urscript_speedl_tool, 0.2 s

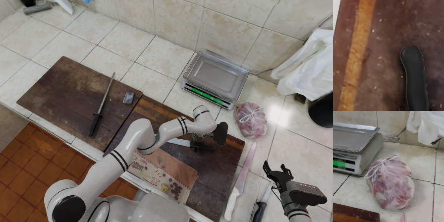R 446 752 108, 18 57 80, 98 -2 -21, 62. L 152 879 225, 8 100 -3, -29 0 -96, 37. Camera 927, 0 90 43, 100 0 0

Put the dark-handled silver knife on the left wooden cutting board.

speedl(in_tool([0.000, 0.000, 0.000, 0.00, 0.00, 0.00]), a=5) # right
rq_move(0) # right
speedl(in_tool([0.006, -0.003, 0.006, 0.03, -0.10, -0.30]), a=5) # left
rq_move(108) # left
